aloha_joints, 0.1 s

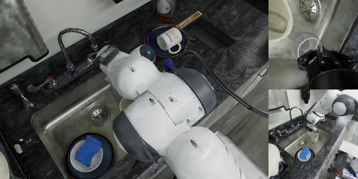R joints 9 46 -21 -102 79 153 -9, 702 -114 -56, 45 19 -87, 80 35 49, 15. Camera 173 177 855, 40 -31 -86, -62 -79 0
[0.163, 0.795, -0.370, -1.785, 1.386, 2.665, -0.155, 0.17]

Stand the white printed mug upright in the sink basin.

[0.161, 0.796, -0.365, -1.784, 1.390, 2.667, -0.160, 0.34]
